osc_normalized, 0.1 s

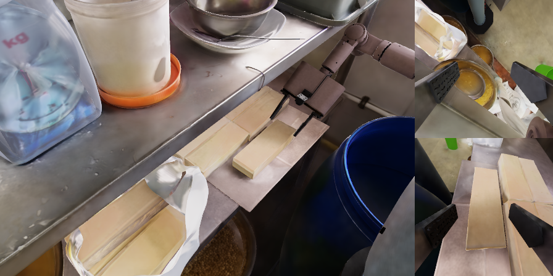R 414 -385 95, 12 71 -69, 98 1 18, 82. L 302 436 431, -4 -6 -100, -70 71 -1, 82. Camera 126 277 775, 46 -49 -74, -73 -68 0

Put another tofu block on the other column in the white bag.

[-0.002, 0.094, 0.008, 0.090, -0.018, 0.019, -1.00, 0.000, 0.000, 0.000, 0.000, 0.000, 0.000, -0.99]
